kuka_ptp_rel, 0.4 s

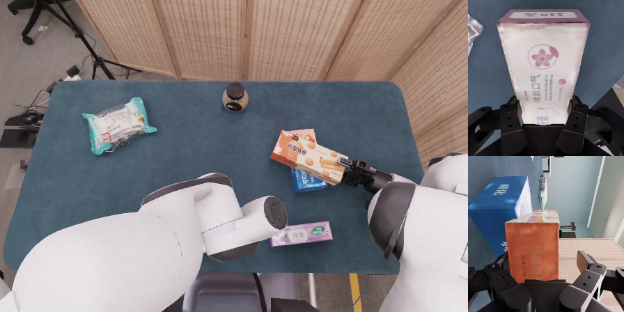R joints -2 50 -35 -116 93 67 65, 518 -315 88, 37 92 -7, 4 5 100, 80. L joints -9 15 -31 -146 27 130 -40, 271 54 34, -16 44 -88, -94 -35 -1, 52. Camera 245 -7 838, 35 2 -94, 7 -100 0

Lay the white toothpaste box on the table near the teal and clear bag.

R: PTP_REL {A1 -2.75, A2 0.69, A3 -1.00, A4 1.44, A5 -2.39, A6 -1.61, A7 -0.31}
R: GRIP(80.1)
L: PTP_REL {A1 0.01, A2 -0.95, A3 -0.35, A4 -0.38, A5 -0.53, A6 -0.26, A7 0.30}
L: GRIP(29.7)
